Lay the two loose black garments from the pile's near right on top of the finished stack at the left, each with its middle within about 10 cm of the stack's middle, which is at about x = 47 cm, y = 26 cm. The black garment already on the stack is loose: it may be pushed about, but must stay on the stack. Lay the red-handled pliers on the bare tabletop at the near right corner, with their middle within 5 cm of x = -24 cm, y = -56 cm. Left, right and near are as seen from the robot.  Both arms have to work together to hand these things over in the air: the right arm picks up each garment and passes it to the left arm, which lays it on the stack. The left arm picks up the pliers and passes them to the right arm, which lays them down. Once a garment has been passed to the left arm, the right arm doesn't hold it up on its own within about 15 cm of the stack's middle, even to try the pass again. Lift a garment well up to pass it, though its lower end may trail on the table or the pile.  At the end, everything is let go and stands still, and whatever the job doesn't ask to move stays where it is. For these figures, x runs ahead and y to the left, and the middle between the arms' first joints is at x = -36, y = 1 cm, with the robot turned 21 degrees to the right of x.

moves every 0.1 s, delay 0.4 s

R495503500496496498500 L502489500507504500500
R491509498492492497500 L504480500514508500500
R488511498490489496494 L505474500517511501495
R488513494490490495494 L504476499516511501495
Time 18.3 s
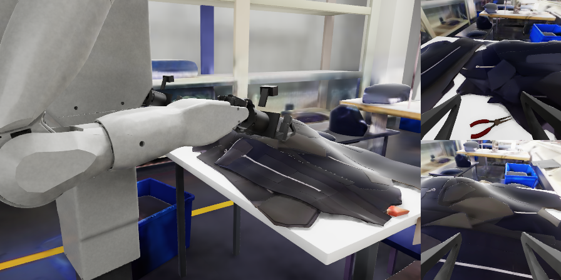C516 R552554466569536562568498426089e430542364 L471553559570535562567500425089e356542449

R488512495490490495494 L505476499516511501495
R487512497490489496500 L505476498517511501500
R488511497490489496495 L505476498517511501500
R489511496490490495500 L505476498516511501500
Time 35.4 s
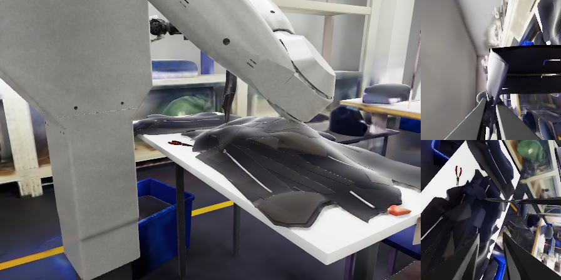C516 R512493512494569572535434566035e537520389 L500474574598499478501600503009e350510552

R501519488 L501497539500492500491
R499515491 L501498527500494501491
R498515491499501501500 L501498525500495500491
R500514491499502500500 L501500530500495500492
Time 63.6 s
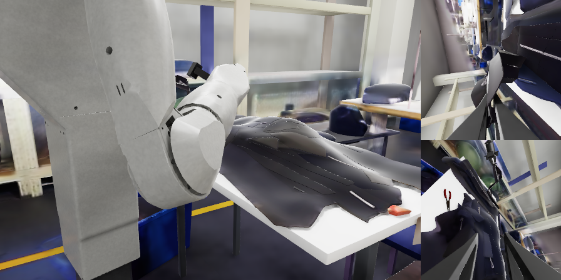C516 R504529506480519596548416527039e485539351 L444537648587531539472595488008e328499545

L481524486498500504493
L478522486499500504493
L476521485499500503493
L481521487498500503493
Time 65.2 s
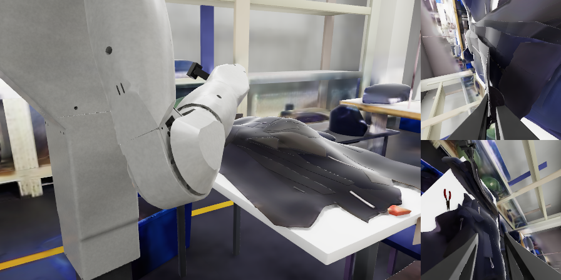C516 R504529506480519596548416527039e485539351 L418565629582545537459590483008e313495532

L493506497e499506493
L493507497e499507492
L494507496
L497505497499501502525
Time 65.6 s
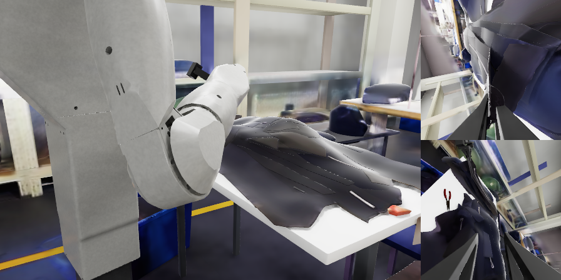C516 R504529506480519596548416527039e485539351 L416567628581545537458589482008e312495530

L498504498499501502525
L498503499499501501519
hold
hold
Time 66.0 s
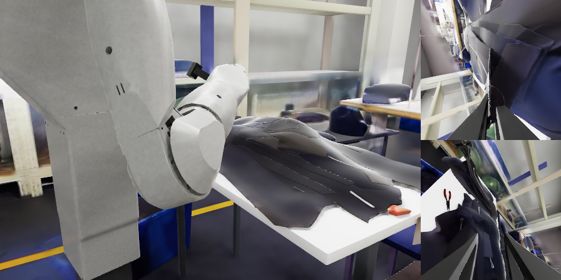C516 R504529506480519596548416527039e485539351 L415568627581545537458589482013e311497528

hold
hold
hold
hold
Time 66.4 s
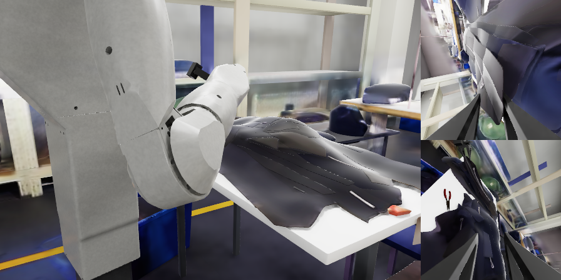C516 R504529506480519596548416527039e485539351 L415569626581546536458589482031e311497528

hold
hold
L487496494
L474491488
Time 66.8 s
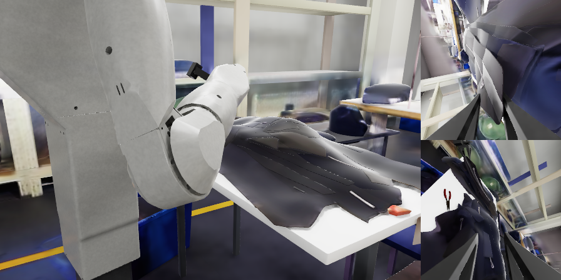C516 R504529506480519596548416527039e485539351 L414569626581546536458589482031e310496527

L471495487
L486482483498499501500e487507469
L501464482497499501500e490513466
L516465477496498500500
L525481473495499500500
L526497468493500503500e505521482
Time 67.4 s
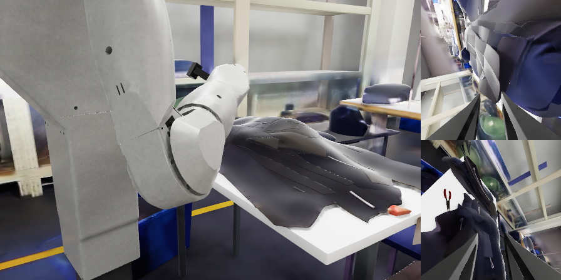C516 R504529506480519596548416527039e485539351 L407565625580548536456588482031e307493524

L514499480495499502500e509529478
L515495484496497500500e510529479
L522493480495497501500
L528491474495498501500
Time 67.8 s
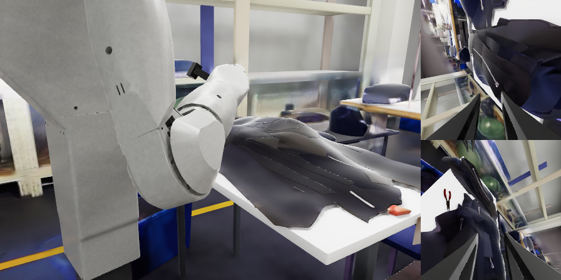C516 R504529506480519596548416527039e485539351 L415555613578554532452584475031e305498515

L520492483e509517491
L517498484496499502500e511520491
L520502481493497502500
L524501476492498502500
